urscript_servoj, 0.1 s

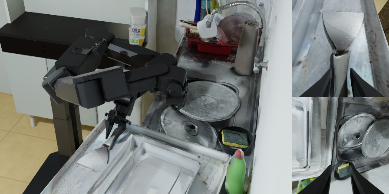R joints -126 39 115 -79 42 33 -83, 603 -218 257, -3 34 -94, -2 94 34, 33. L joints 80 7 -91 104 86 15 -44, 346 -267 72, -14 -72 -68, -99 10 10, 32. Torso joints 100. Base. Camera 830 -1436 1181, -22 78 -58, 96 28 0
servoj([-2.2007, 0.6843, 2.0107, -1.3840, 0.7376, 0.5743, -1.4545]) # right
rq_move(171) # right
servoj([1.4004, 0.1219, -1.5956, 1.8082, 1.4950, 0.2571, -0.7594]) # left
rq_move(172) # left
set_torso([0.100])
set_base([0.000, 0.000, 0.0000])

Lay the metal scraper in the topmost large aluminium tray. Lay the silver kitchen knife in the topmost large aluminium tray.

rq_move(168) # right
servoj([1.3997, 0.1200, -1.6056, 1.8020, 1.4961, 0.2590, -0.7662]) # left
rq_move(255) # left
set_base([0.000, 0.000, 0.0002])
